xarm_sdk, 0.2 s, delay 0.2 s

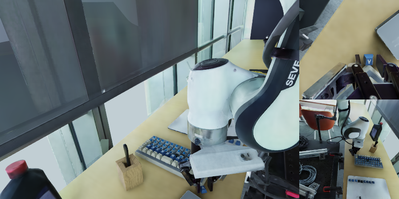R 467 204 16, 0 0 -100, 76 65 0, 32. Camera 352 557 450, 56 -72 -41, -81 -57 -9
arm.set_servo_cartesian([467.3, 204.0, 16.1, 179.8, 0.1, 130.8])
arm.set_gripper_position(308)

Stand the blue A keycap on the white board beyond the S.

arm.set_servo_cartesian([465.2, 203.1, 17.1, 179.8, 0.1, 130.1])
arm.set_gripper_position(1)
